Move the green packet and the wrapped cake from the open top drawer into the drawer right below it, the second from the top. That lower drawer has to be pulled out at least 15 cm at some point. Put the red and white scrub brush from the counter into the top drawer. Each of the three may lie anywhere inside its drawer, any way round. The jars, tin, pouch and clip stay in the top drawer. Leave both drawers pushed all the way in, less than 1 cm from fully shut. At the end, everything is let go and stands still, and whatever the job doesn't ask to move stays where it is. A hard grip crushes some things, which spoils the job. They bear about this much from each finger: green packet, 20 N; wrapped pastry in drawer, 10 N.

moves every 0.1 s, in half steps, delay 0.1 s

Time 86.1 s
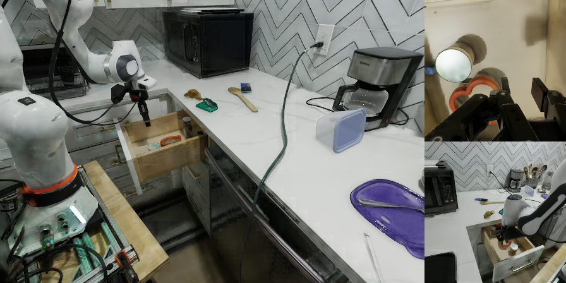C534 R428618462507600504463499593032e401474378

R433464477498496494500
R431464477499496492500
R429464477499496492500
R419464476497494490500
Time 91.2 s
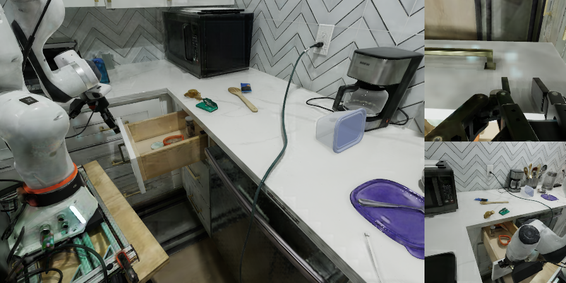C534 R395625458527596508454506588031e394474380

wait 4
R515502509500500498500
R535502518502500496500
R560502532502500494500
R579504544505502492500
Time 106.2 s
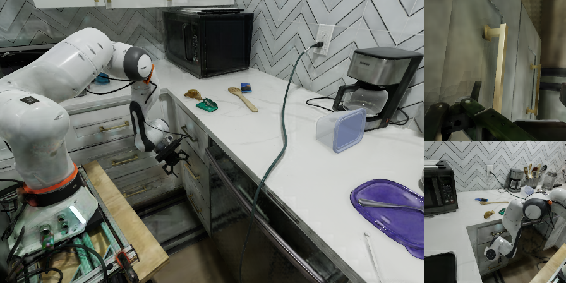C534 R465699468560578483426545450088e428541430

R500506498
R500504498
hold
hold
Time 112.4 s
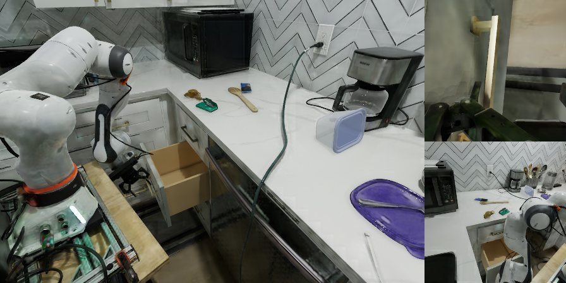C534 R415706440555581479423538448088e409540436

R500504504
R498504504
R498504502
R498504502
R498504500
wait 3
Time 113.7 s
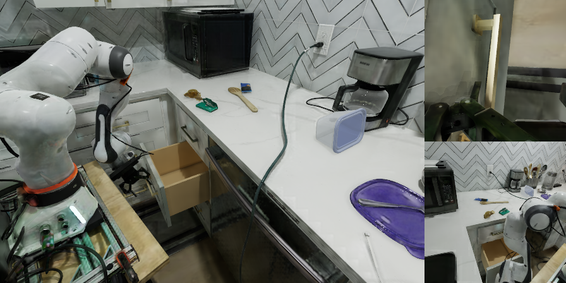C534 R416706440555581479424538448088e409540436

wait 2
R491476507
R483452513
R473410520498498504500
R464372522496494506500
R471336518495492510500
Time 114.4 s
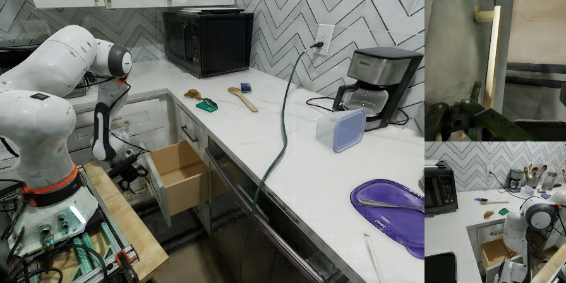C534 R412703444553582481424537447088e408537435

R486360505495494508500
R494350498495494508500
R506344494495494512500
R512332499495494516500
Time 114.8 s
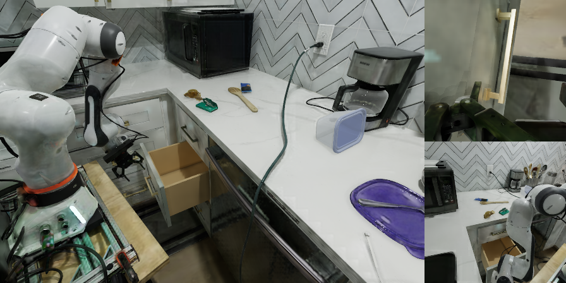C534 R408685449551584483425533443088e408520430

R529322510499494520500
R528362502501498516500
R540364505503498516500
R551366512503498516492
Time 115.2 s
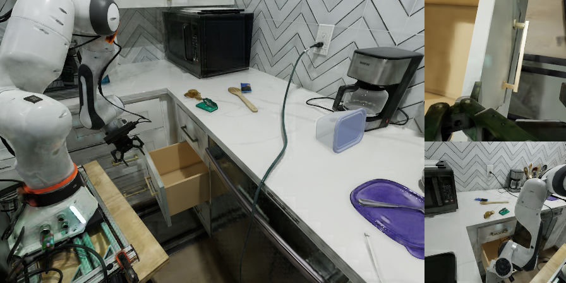C534 R411665453545588484425527440087e412503419

R557358522503498518492
R570348531505496520494
R576346535507496521500
R578348535509496519500
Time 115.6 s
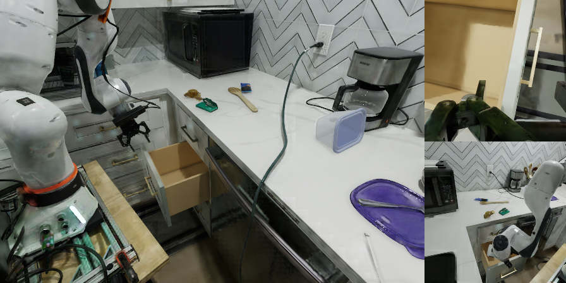C534 R420647460537592485424520439079e414490406

R578352535509496519500
R576358535507496519500
R578360537507496519500
R579364544507496517500
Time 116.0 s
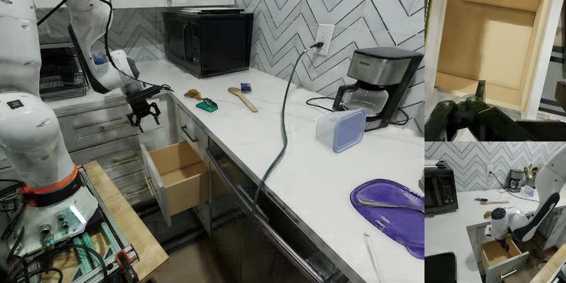C534 R432626468527596489423514438080e412481392

R583364546507496517500
R583368546505496516500
R585370548505496518500
R587374552503496518500
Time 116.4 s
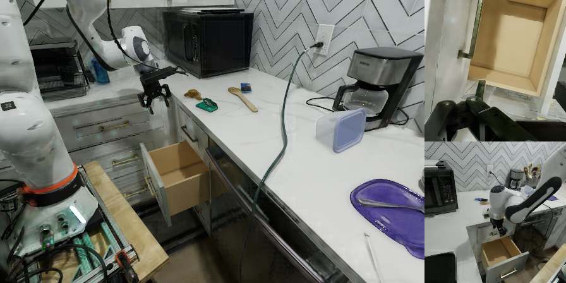C534 R445607476519598494424511437080e409477385

R588378556505496520500
R596388563505498520500
R602398567504498522500
R598430567502498522500
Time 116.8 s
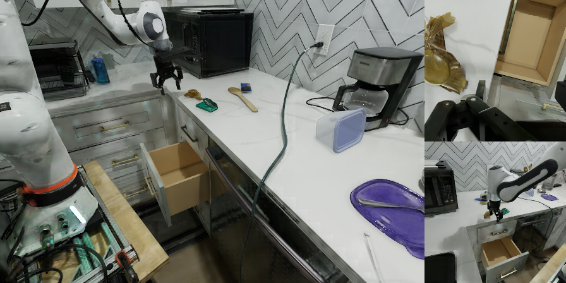C534 R459589485512599497425508435080e411477383

R590458564502498522500
R576480559503498520500
R563490552503498518500
R542508537501500514500
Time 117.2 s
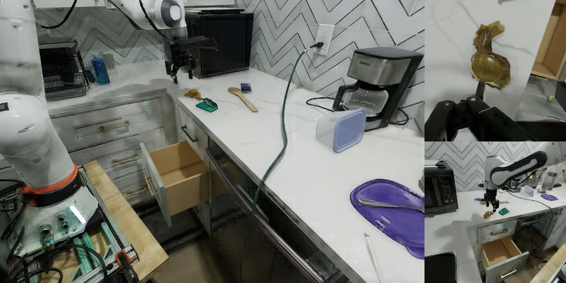C534 R472581493506600499425504434080e419481388

R526520526501500512500
R515528515501502510500
R511526509499502508500
R510520507
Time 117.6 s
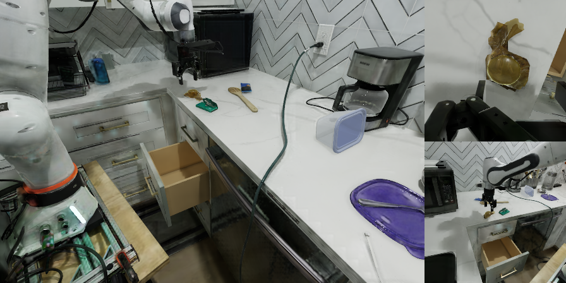C534 R476584496502600499426501433080e425485392

R512516507
R512514505
R514514505
R514514507
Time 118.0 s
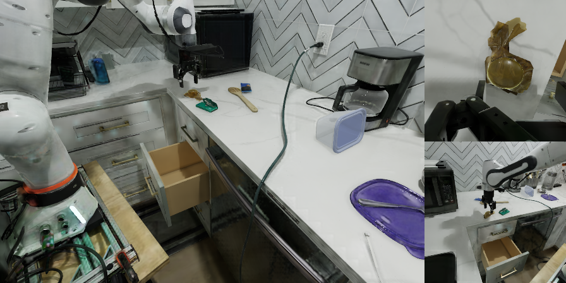C534 R476588497500600498425499433080e427487393

R514510507
R513504509
R514500507
R514498507
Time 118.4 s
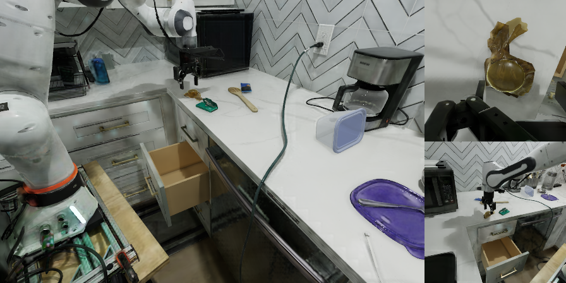C534 R476590497499600498425498434080e427488394

R514496507
R514496505
R512498505
R508500503
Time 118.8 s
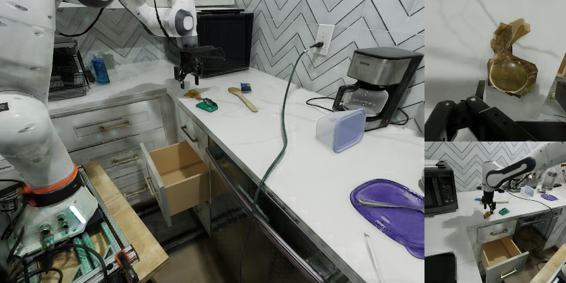C534 R477589497499600499425499434080e428488394

hold
hold
hold
hold
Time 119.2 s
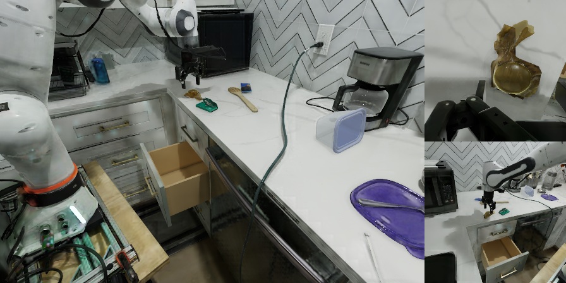C534 R478589497500600499425499434080e428488394

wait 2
R500504500502492500500
R502510498502484500500
R502532498500486500500
R500554496500490502500
R500560494
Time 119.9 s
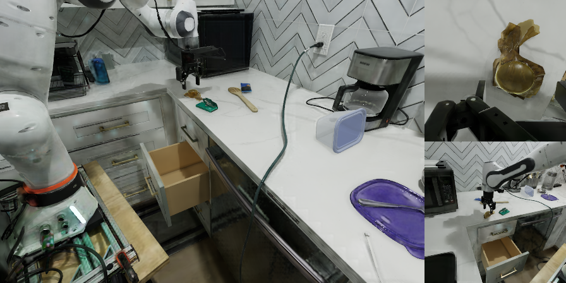C534 R478591498500600500429500430080e428489395

R501556492
R501538492
R501520492
R499506492
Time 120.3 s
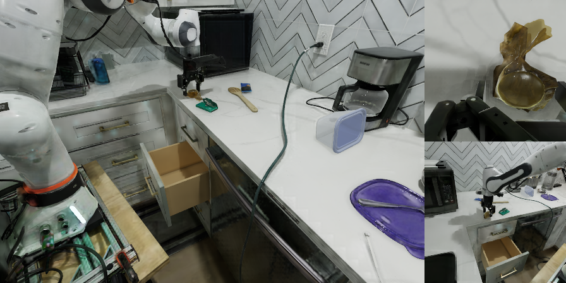C534 R478599499497600500430498429080e431491396

R499502490
R501500490498500496476
R501500490498500496476
R499498490498500496478
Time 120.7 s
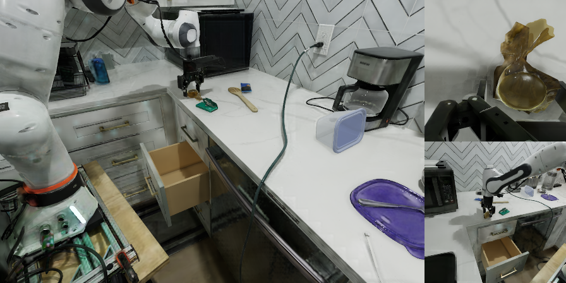C534 R478599499498600500430499428073e431491396

R499498492498502496487
R499496492
R498498494
hold
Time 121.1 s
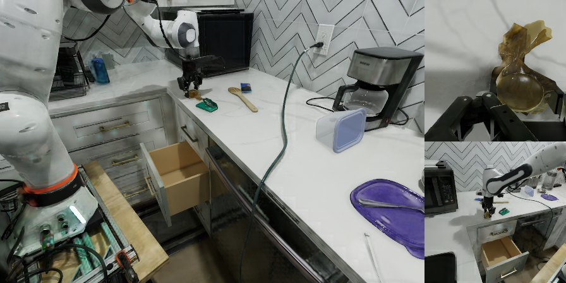C534 R478599498499600500431499428056e430491396

hold
hold
hold
hold
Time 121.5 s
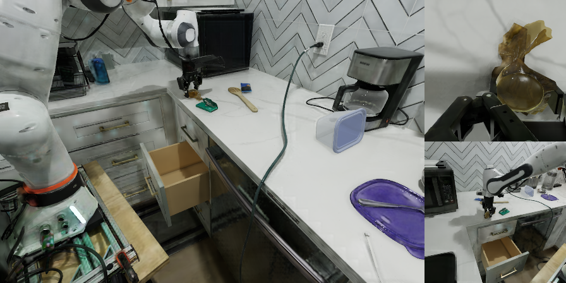C534 R478599497500600499430499429056e430490396

hold
R500490502
R500480502
R500456502
R500436500
R498444500
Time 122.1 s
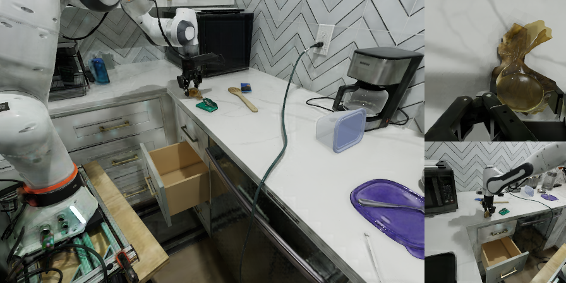C534 R479596498501600500430501429056e429489395

R494460498
R492480497497498508500
R490494499497498508500
R490500501497498510500
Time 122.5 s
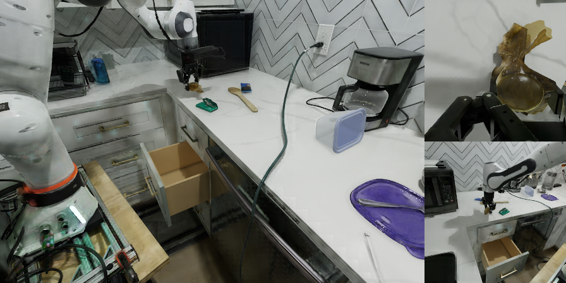C534 R479590497503600501430503429056e427487394

R490500501497498510500
R492498503499498508500
R495500508502498506500
R497502508
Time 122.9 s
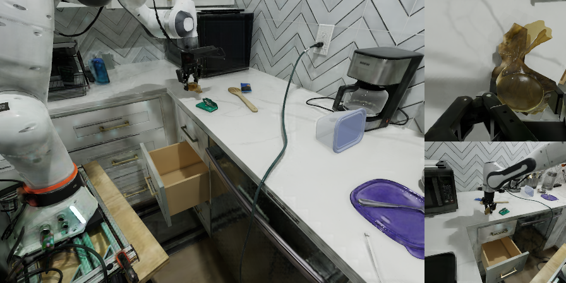C534 R478590497501600499430500429056e427487394

R500504506
R500504504
hold
hold
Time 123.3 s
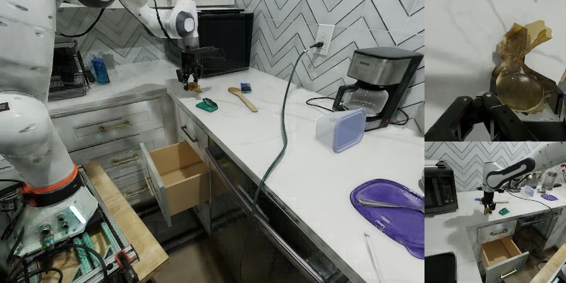C534 R478590498499600500430500428056e428488394

hold
hold
hold
hold
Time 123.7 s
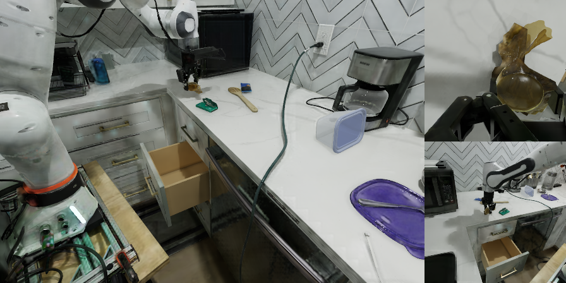C534 R478590498499600500430499429056e428488394

R484492475500506498500
R465484451500512494500
R449478428501520492500
R456478435501518490500
R453490427503520488500
R449504420505522488500
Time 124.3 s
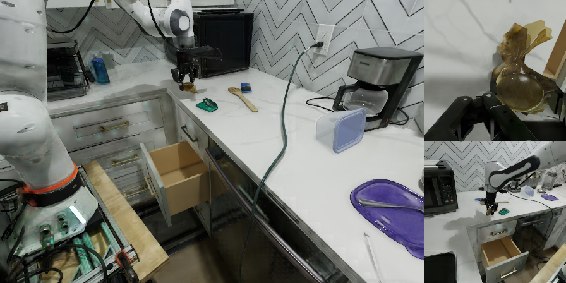C534 R473588492499600499426499432056e423484390

R444518410505526486500
R455516423505522488500
R455522423505522488500
R455528423505524486500
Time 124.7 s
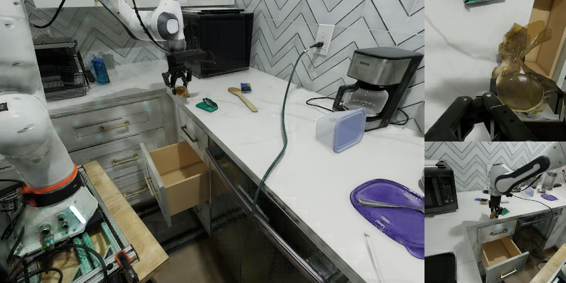C534 R466591483502600499421501439056e415478384

R452536416505526486500
R461528431505520488500
R466538438507520488500
R474550442507520486500
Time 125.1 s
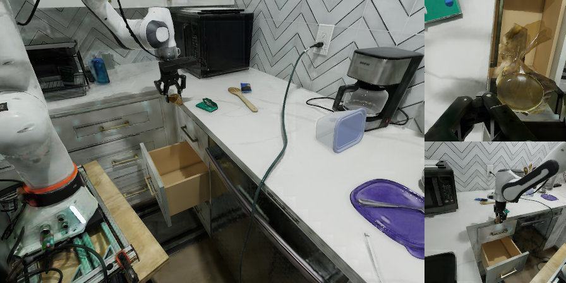C534 R460596474505600499416504446056e409475380

R474566442507520486500
R479554452507516488500
R487558457505514488500
R493564461505514486500
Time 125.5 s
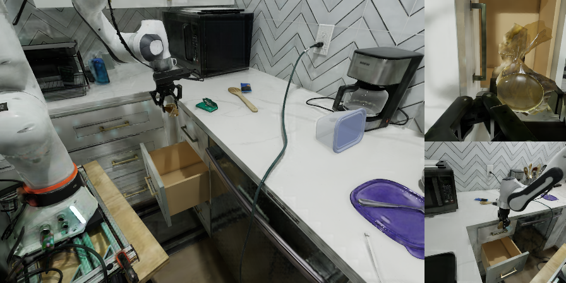C534 R456605467507600500412507453056e407475379

R497576462505514486500
R498564470507510490500
R498572474507510492500
R500578476507510492500
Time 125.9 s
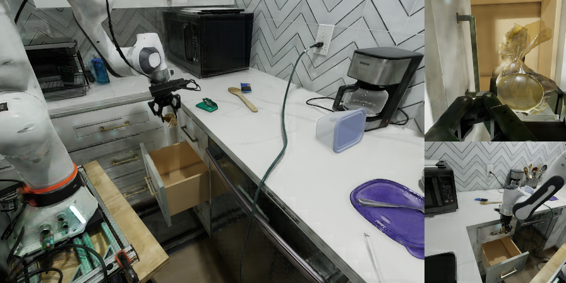C534 R455615462511599500410510458056e410476380

R498590474507512490500
R493574481507510492500
R491578483506508494500
R491580485506508494500
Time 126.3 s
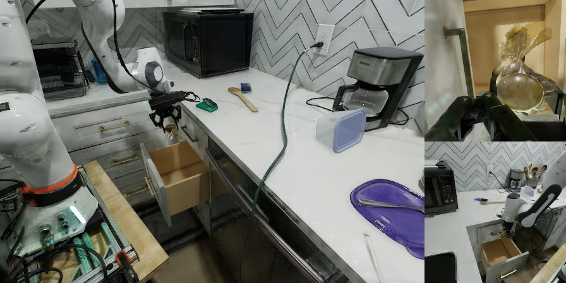C534 R456626458515599501409514462056e416479384

R493588483506508494500
R489572487506506496500
R491576491506504498500
R496580498
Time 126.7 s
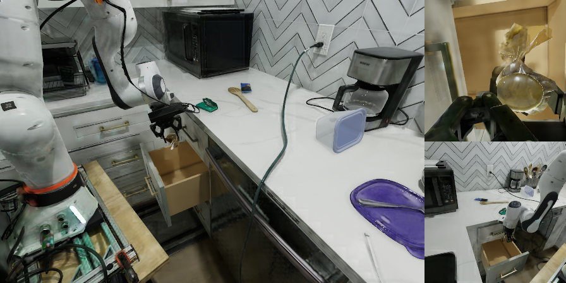C534 R456638455517599501408516465056e422483390

R500590500504498496500
R498574502
R497580508
R497584512504498500500
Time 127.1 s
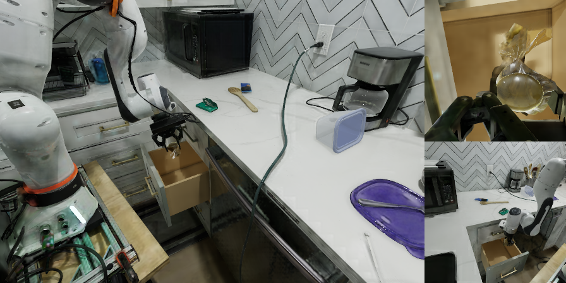C534 R457649453519598501408518464056e426490398

R499594514504496500500
R495578512
R495584510
R495588512504496502500
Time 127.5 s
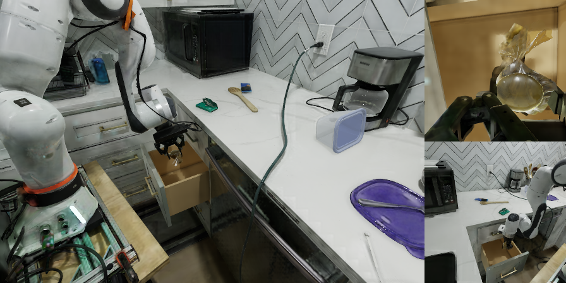C534 R458660454519598501409518463056e428498408

R495596512504496500500
R493576510
R491582509502498502500
R491584513502500504500
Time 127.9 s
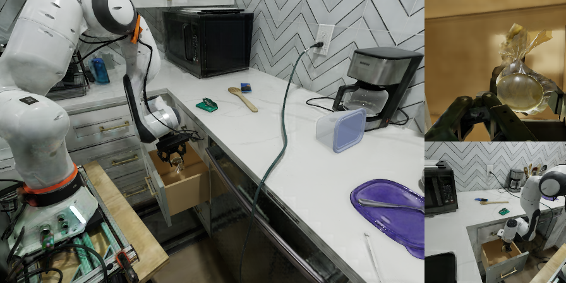C534 R459672454520598501409518462056e428509417

R491586513504502506500
R491594513503504508500
R491600513501506508500
R489590513501508508500
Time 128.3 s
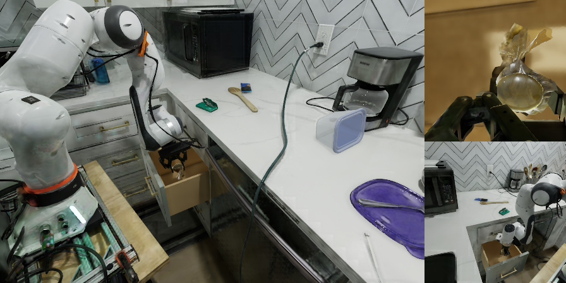C534 R459684456519598500409517462056e430520423

R485594515501508510500
R485596513499504512500
R489578509499502510500
R490576505495496512500
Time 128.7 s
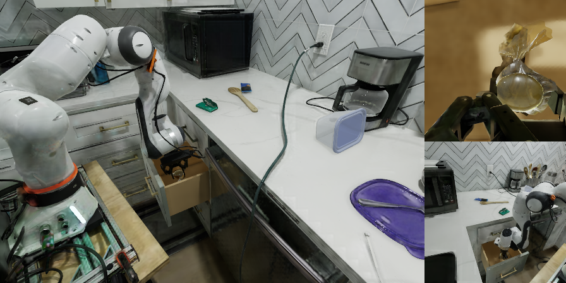C534 R458697458515599498407513466056e434531425

R490572503495494514500
R490562503495494512500
R490556499495492512500
R490550495495488510500
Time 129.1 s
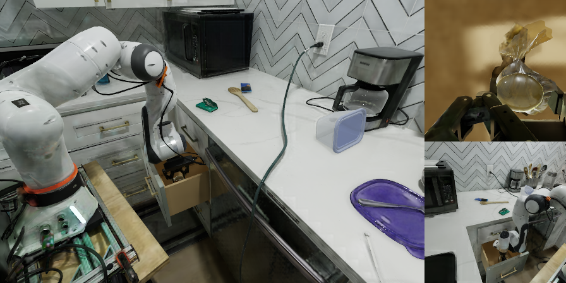C534 R458707458510599496407508464056e442540422

R488544495495488510500
R488536495497490508500
R490530495498490506500
R490526493498490506500
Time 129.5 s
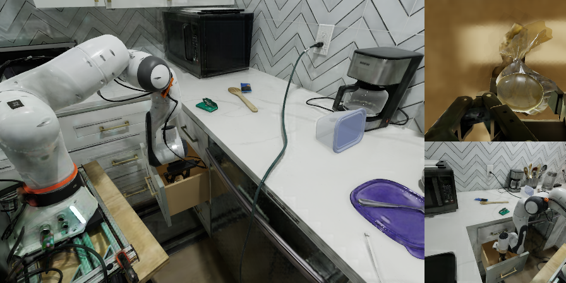C534 R458712458506600494409503459056e447546419

R488524493498490504500
R488522493498490506500
R489522491498490506500
R488520493498492504500
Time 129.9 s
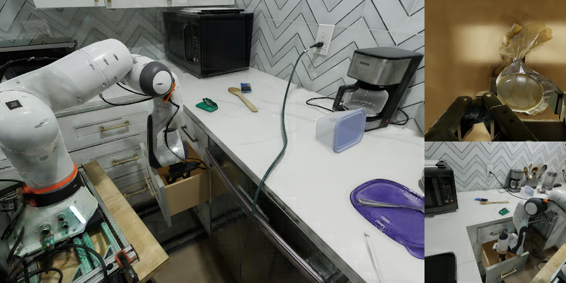C534 R458715457505600493411501455056e448549418

R488514493498496504500
R488508495
R488504497
R488502497
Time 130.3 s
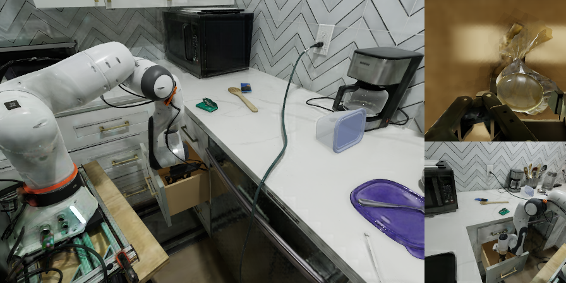C534 R458717457504600493411500454056e449551417

R488502495
R488502495
R492502495
R494500496
